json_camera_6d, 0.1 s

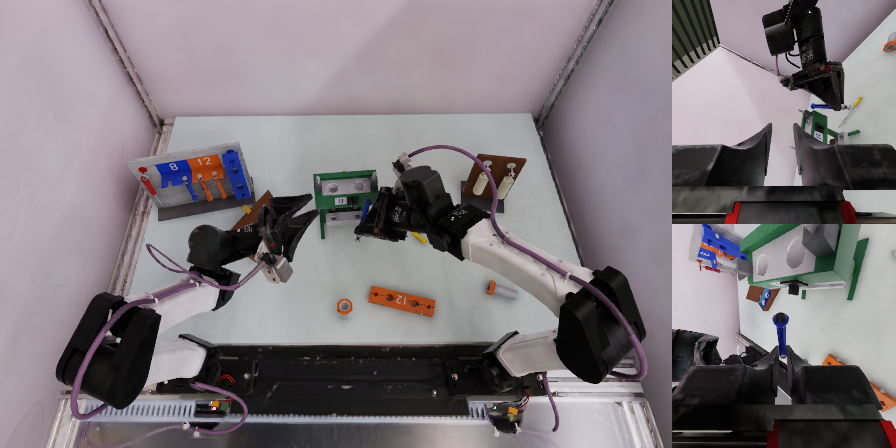R 57 9 898, -63 -9 77, 74 22 63, 11. L -50 -31 810, 94 -33 -8, 31 73 61, 32. Camera 960, -1 -51 -86
{"right": {"position": [0.057, 0.009, 0.898], "rotation": [0.229, -0.971, 0.069, 0.744, 0.220, 0.631], "gripper": 0.011}, "left": {"position": [-0.050, -0.031, 0.810], "rotation": [0.138, 0.598, -0.789, 0.308, 0.731, 0.609], "gripper": 0.032}}

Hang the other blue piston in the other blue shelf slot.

{"right": {"position": [0.043, 0.004, 0.856], "rotation": [0.162, -0.934, 0.319, 0.595, 0.350, 0.723], "gripper": 0.000}, "left": {"position": [-0.022, -0.031, 0.806], "rotation": [0.137, 0.669, -0.731, 0.273, 0.684, 0.677], "gripper": 0.032}}
